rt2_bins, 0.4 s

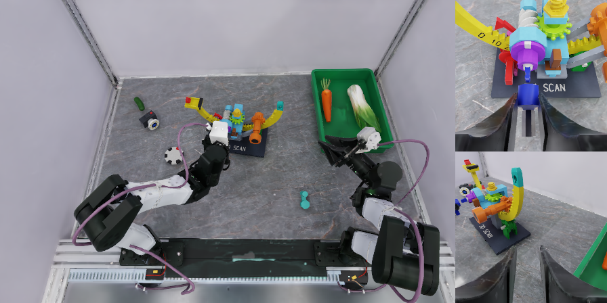R 295 -234 202, 75 64 15, 65 -76 0, 24. L 332 84 128, 95 -15 -27, -16 -99 0, 21. Camera -149 24 948, 48 4 -88, 1 -100 -4

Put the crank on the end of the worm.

0 128 128 128 128 128 128 178 128 127 128 128 129 128 231
